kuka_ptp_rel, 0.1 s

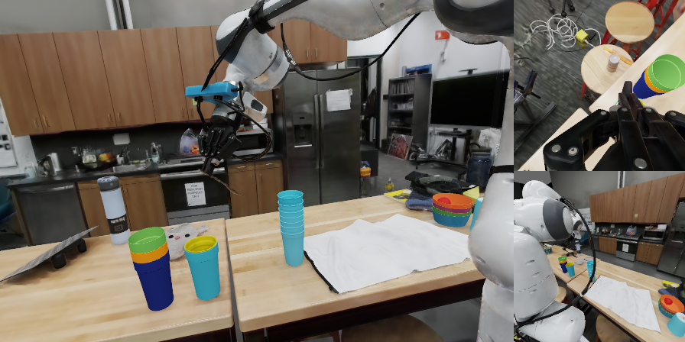R joints 15 0 17 -105 36 101 76, 399 414 357, -34 49 -80, 80 60 3, 9. Camera -215 454 491, 94 -24 -24, -27 -96 -9

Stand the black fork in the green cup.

PTP_REL {A1 0.30, A2 1.86, A3 0.27, A4 1.49, A5 2.15, A6 0.24, A7 -0.06}
GRIP(0.0)
